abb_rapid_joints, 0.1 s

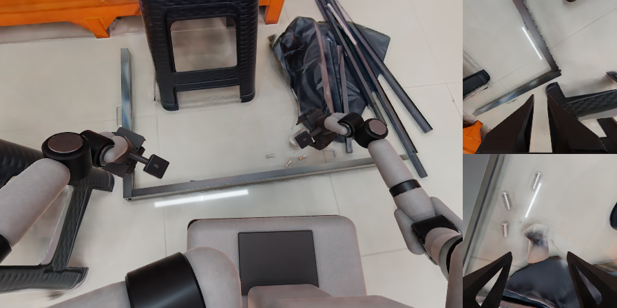R joints -9 30 -18 -89 -54 -23 -68, 474 -164 91, 11 27 -95, 82 51 25, 82. L joints -15 107 -27 -129 -9 -7 -57, 340 356 273, 1 0 -100, -90 44 -1, 20. Camera 148 147 929, 30 -6 -95, -5 -100 5
T_ROB_R: MoveAbsJ [-8.7,30.2,-17.7,-88.9,-53.7,-23.0,-68.4], vmax, fine, tool0;
T_ROB_R: g_MoveTo 81.8;
T_ROB_L: MoveAbsJ [-15.5,107.2,-27.3,-128.8,-8.8,-7.3,-57.1], vmax, fine, tool0;
T_ROB_L: g_MoveTo 20.2;

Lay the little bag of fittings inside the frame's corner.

T_ROB_R: MoveAbsJ [-10.3,25.2,-18.1,-79.4,-58.7,-27.2,-63.5], vmax, fine, tool0;
T_ROB_R: g_MoveTo 80.9;
T_ROB_L: g_MoveTo 19.9;
